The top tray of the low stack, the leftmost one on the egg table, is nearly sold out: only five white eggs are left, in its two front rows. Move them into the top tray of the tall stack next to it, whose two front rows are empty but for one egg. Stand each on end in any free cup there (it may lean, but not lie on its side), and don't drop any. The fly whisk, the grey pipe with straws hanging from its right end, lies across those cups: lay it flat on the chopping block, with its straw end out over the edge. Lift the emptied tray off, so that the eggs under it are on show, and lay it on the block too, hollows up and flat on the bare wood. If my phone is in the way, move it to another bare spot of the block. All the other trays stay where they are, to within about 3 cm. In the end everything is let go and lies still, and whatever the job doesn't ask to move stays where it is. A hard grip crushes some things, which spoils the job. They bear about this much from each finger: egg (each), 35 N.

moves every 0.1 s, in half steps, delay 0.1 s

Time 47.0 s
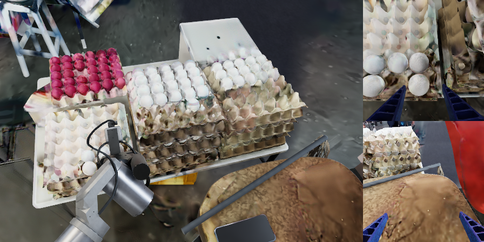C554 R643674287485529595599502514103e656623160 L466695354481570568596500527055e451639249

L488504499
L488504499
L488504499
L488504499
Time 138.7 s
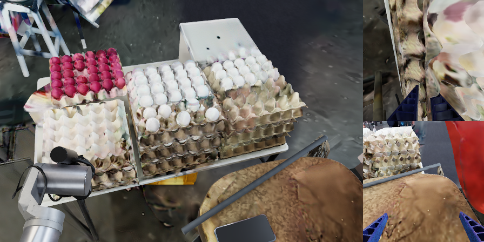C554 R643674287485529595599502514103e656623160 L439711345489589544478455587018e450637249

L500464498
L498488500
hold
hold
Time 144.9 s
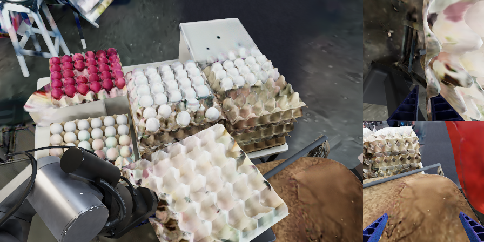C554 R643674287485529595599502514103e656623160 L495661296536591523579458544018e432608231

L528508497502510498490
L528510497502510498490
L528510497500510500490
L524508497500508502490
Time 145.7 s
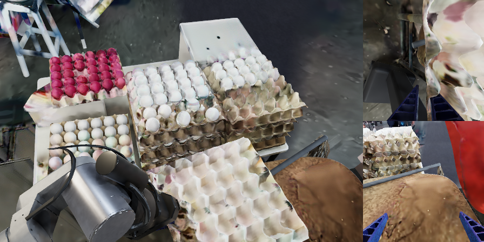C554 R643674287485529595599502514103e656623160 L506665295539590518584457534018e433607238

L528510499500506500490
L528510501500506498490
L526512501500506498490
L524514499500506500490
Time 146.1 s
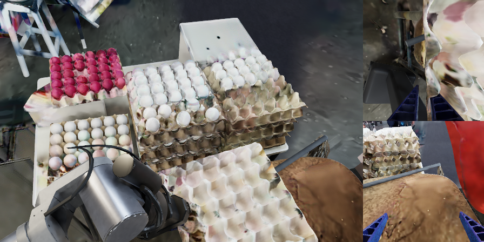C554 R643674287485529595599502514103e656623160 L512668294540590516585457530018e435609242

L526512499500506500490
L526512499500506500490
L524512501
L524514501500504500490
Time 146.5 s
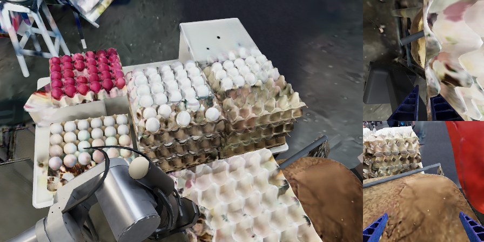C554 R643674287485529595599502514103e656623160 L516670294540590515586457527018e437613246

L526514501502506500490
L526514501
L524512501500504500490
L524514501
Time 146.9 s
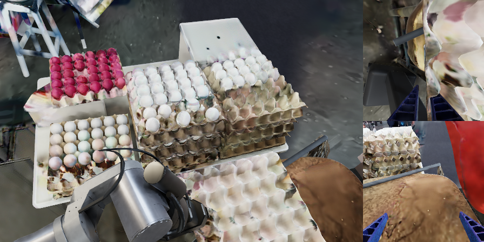C554 R643674287485529595599502514103e656623160 L522673294541590514587457524018e440617249

L524514503500504500490
L526514501500506500490
L524514503
L522514501500504500490
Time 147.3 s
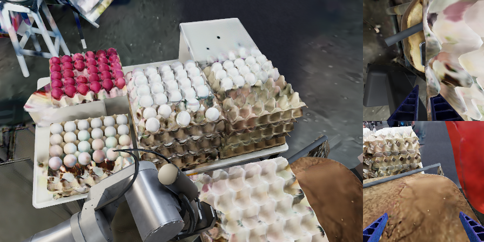C554 R643674287485529595599502514103e656623160 L527677294541590513588457521018e444621253

L522514501
L524514503500504500490
L526516503
L526516503500504500490
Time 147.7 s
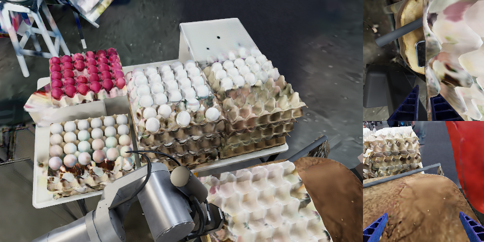C554 R643674287485529595599502514103e656623160 L531680294541590511588457519018e447625256

L522514501
L522514503500504500490
L524514501
L524514501500504500490
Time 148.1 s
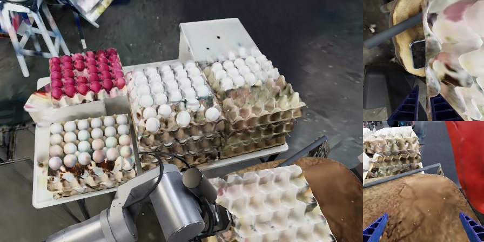C554 R643674287485529595599502514103e656623160 L536683295542590510589457516018e451629258

L524514503
L524514503500504500490
L524514501
L524516503500504500490
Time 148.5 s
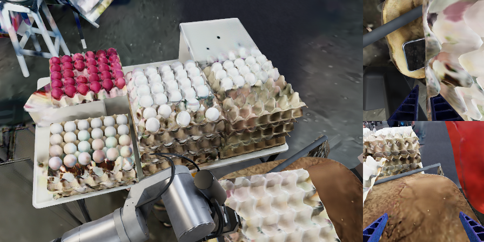C554 R643674287485529595599502514103e656623160 L541686295542590509589457514018e455632261

L524516501500504500490
L524516503500504500490
L524514501
L522514503502504500490
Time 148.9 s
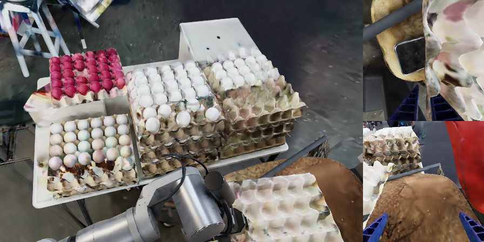C554 R643674287485529595599502514103e656623160 L546689295542590508590457512018e459635263

L524514503
L526514503500504500490
L526514501
L524512503500504500490
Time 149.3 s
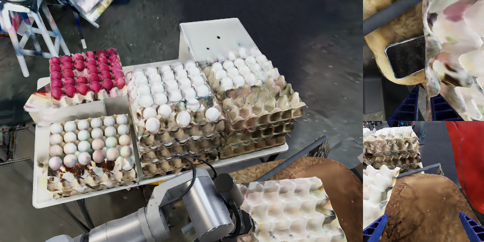C554 R643674287485529595599502514103e656623160 L551692295542590507590457509018e463637264

L526512503
L526512505500504500490
L526512501
L526512503502502500490
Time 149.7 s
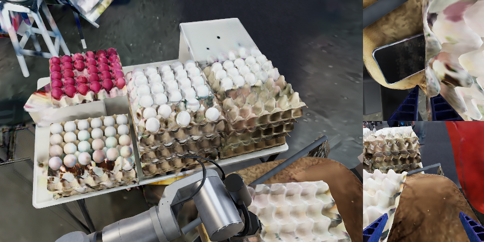C554 R643674287485529595599502514103e656623160 L556695295542590505590457507018e468639266

L526512503
L526510503500502498490
L528510503
L528510503500502500490
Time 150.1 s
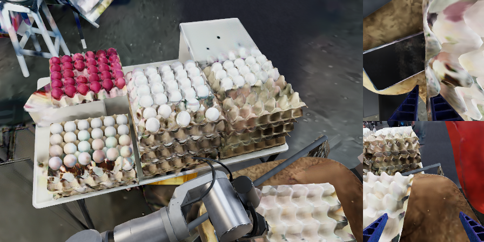C554 R643674287485529595599502514103e656623160 L561697295543590505590457505018e473641267

L530510503
L526508503500504500490
L526508503
L528506503
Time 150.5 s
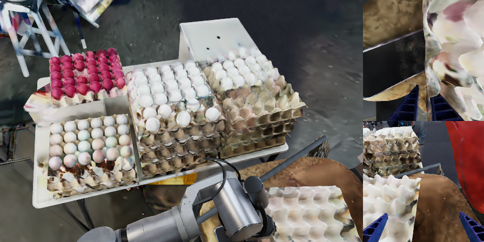C554 R643674287485529595599502514103e656623160 L566700296543590504590457504018e478642269

L530506503
L530506503
L528506503
L528506503502502500490
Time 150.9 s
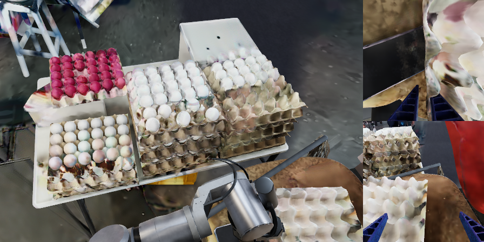C554 R643674287485529595599502514103e656623160 L572701296543590503590457503018e483643270

L528506505
L530504503
L530504503
L528504503
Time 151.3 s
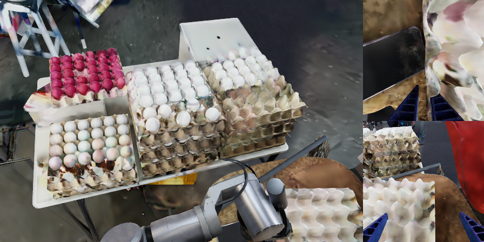C554 R643674287485529595599502514103e656623160 L578702296543590504590457502018e488644271

L526504505
L528502505
L530502503
L530502503
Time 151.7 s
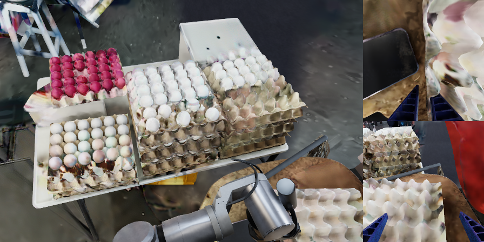C554 R643674287485529595599502514103e656623160 L583703296543590504590457502018e494644271

L528504503
L526506503
L524508503
L522510503
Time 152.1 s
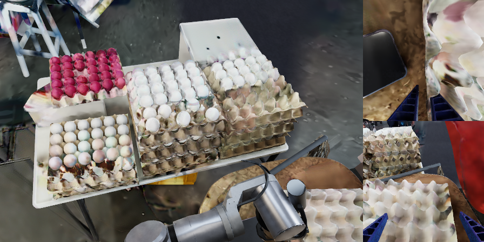C554 R643674287485529595599502514103e656623160 L589704297543590504590457503018e499644272

L520508503
L518508503
L518506503
L514506501
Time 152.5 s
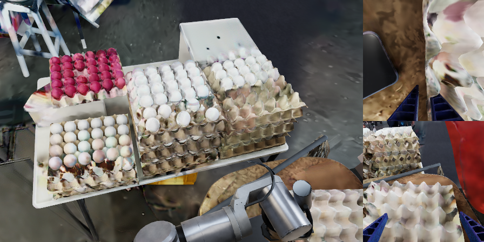C554 R643674287485529595599502514103e656623160 L593706297543590504590457503018e503644272

L510508502
L506510502
L504510502e500490508
L502510500e498490508
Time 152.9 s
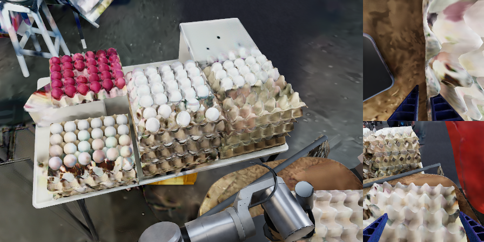C554 R643674287485529595599502514103e656623160 L594708297543590504590457502018e504644271

L498510504
L502510502
L502510500
L504508498
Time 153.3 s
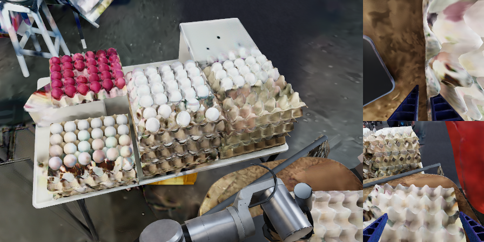C554 R643674287485529595599502514103e656623160 L594710297543590504590457502018e504643272

L502510500
L504510500
L502512500e500490508
L502510500e500490508
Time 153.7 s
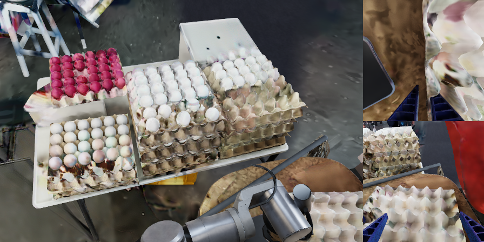C554 R643674287485529595599502514103e656623160 L595712297543590504590457503018e505644272

L498508504
L502506502
hold
hold
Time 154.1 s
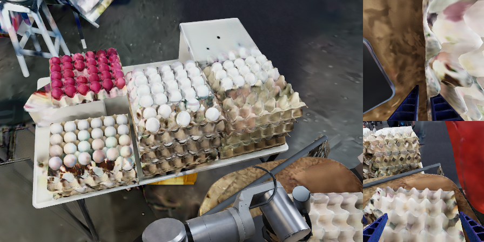C554 R643674287485529595599502514103e656623160 L595713297543590504590457503018e505643272

hold
hold
L500498500500500500514
L500496500500500500511
L490476500500500500510
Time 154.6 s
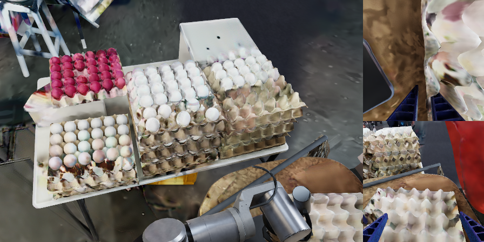C554 R643674287485529595599502514103e656623160 L595713297543590504590457502023e504642273

L478458499
L472428501500500500508
L470410497500500500507
L472400499502500498512
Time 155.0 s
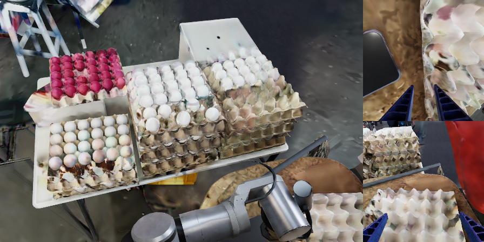C554 R643674287485529595599502514103e656623160 L590703297542591503591458503034e500639275

L474398497502502498509
L478410501500502500511
L482422501500500500507
L490458500
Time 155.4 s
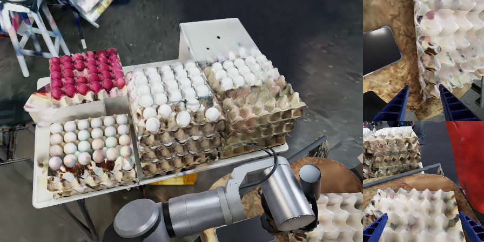C554 R643674287485529595599502514103e656623160 L585684296543590503590457503048e494633279

L496486502
hold
hold
hold
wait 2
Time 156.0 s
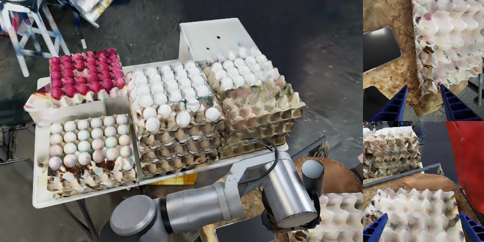C554 R643674287485529595599502514103e656623160 L584680296543590504590457503050e494631280

hold
hold
hold
hold
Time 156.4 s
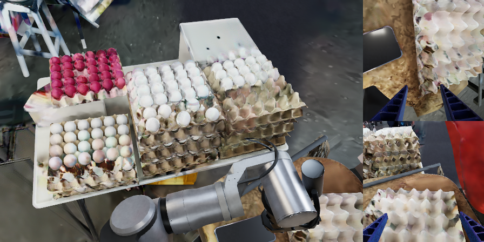C554 R643674287485529595599502514103e656623160 L584680296543590503590457503050e493631280

hold
hold
hold
hold
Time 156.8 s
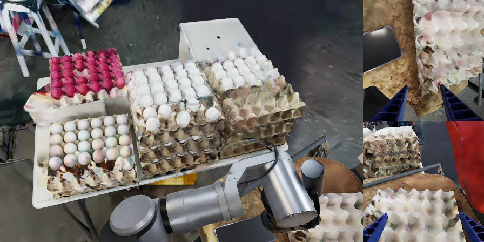C554 R643674287485529595599502514103e656623160 L584680296543590503590457503050e493631280

done
